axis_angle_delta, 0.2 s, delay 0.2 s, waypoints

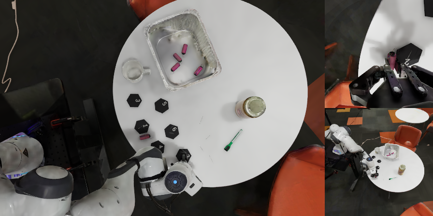R 617 -247 24, 17 -4 -98, 27 96 1, 19. Camera 564 -71 1207, 2 9 -100, 96 -28 0

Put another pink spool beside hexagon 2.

position: 0.4 -0.3 -0.3; rotation: -0.59 -0.80 0.12 2.1; gripper: 0.0
